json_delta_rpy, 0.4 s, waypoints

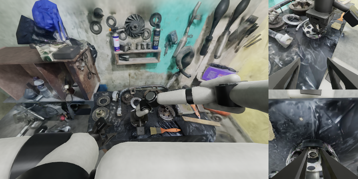R 378 38 15, 0 0 -100, -8 100 0, 25. L 308 187 74, 51 -72 -47, -81 -58 0, 56. Base. Camera 64 63 634, 71 1 -70, 1 -100 0

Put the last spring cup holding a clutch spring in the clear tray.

{"right": {"position": {"x": 0.3, "y": 0.1, "z": 7.0}, "rotation": {"roll": 0.1, "pitch": 0.0, "yaw": 0.1}, "grip": 0.19}, "left": {"position": {"x": 0.1, "y": 0.0, "z": 0.0}, "rotation": {"roll": 0.0, "pitch": -0.1, "yaw": 0.0}}}
